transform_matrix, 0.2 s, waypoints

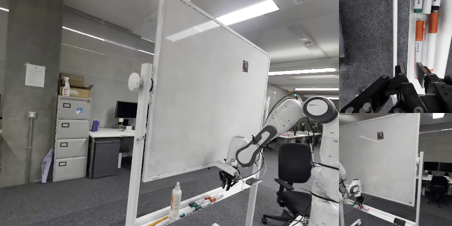R 464 63 89, 14 1 -99, 99 2 14, 22. Camera -123 1055 577, 78 -63 -5, -62 -78 12
matrix: -0.022 0.990 0.136 0.464 1.000 0.021 0.006 0.063 0.003 0.136 -0.991 0.089; gripper: 0.022

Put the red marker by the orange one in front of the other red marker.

matrix: -0.022 0.991 0.133 0.463 1.000 0.021 0.005 0.063 0.002 0.133 -0.991 0.092; gripper: 0.023
